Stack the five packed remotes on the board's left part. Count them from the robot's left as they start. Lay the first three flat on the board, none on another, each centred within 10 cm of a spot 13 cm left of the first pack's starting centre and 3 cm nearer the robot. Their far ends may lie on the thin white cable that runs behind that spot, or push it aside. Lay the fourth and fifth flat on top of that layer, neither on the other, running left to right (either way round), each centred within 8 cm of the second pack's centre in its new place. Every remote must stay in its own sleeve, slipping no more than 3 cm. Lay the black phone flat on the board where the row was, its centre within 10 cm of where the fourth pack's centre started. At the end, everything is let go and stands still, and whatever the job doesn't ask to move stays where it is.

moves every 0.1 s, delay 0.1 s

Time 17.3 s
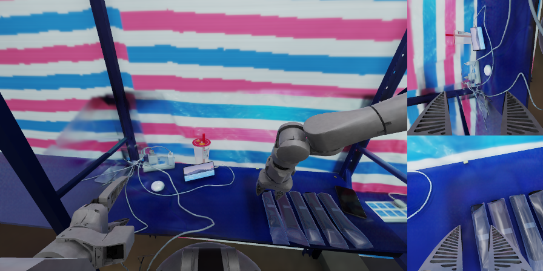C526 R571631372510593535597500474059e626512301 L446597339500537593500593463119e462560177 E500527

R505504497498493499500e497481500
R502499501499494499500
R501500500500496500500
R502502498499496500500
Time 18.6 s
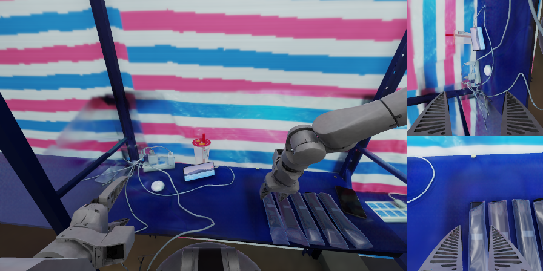C526 R574633370504594533599499490059e626504299 L446597339500537593500593463119e462560177 E500527

hold
R500503499
R500505499
R501508499
R501510500
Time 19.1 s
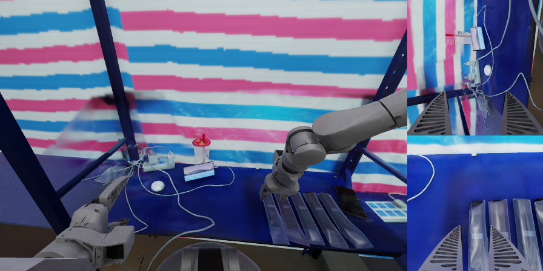C526 R574634370504594533600499491059e626504299 L446597339500537593500593463119e462560177 E500527

R500511500
R499511500
R498509501
R497506501
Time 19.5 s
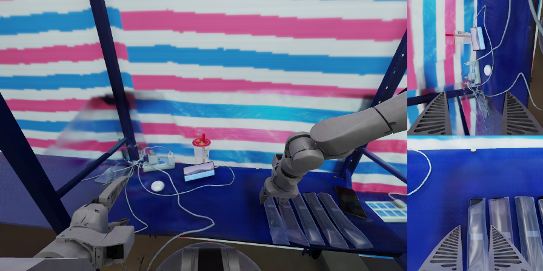C526 R575638370505594533600498491059e626506301 L446597339500537593500593463119e462560177 E500527

R497502502
R497500503
R497499503
R498498503
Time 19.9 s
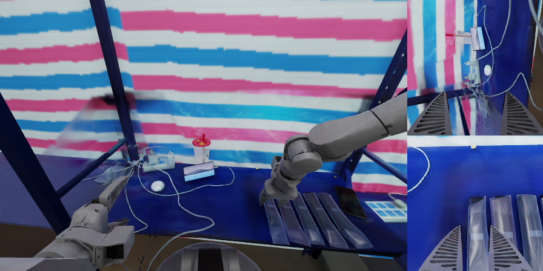C526 R574640369505594532600498491059e625507301 L446597339500537593500593463119e462560177 E500527

R498498503
R498498503
R498499502
hold
hold
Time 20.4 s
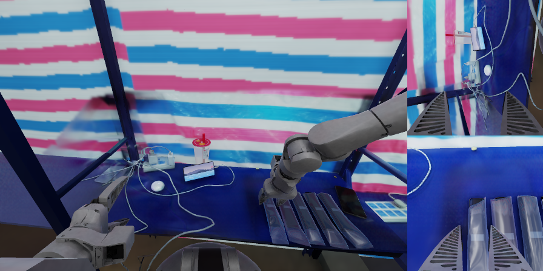C526 R574639370505594533600499490059e625507302 L446597339500537593500593463119e462560177 E500527

hold
R500500500500499500460
R500500500500499500460
R501500499500500500460
